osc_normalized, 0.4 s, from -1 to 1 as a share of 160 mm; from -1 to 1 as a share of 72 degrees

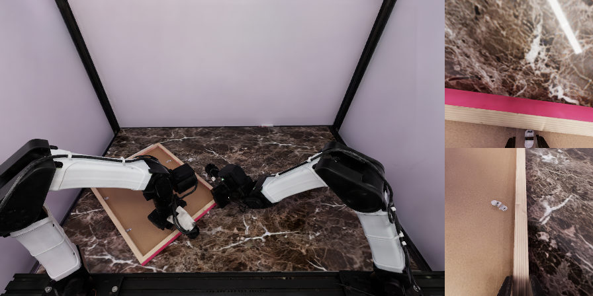R 314 50 25, 56 55 -62, 70 -71 1, 14. L 175 183 31, 1 0 -100, -82 57 -1, 16. Camera -177 16 671, 75 1 -66, 0 -100 -1

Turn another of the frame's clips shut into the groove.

[0.000, 0.000, 0.000, 0.000, 0.000, 0.000, 1.00, -0.011, 0.011, -0.043, 0.015, 0.011, -0.015, 0.63]
